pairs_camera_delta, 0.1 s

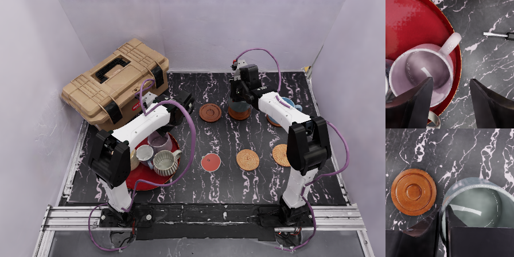R 174 -149 1027, -26 -30 92, 96 -20 20, 7. L -123 -10 967, -45 1 89, 63 -71 33, 46. Camera 947, -2 -52 -86

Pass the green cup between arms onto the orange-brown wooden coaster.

R: position x=+6 y=+7 z=+5 rotation rx=-2.4 ry=+1.8 rz=+0.6 grip=-7 | L: position x=+2 y=-1 z=+1 rotation rx=+0.0 ry=+0.2 rz=-0.2 grip=-1
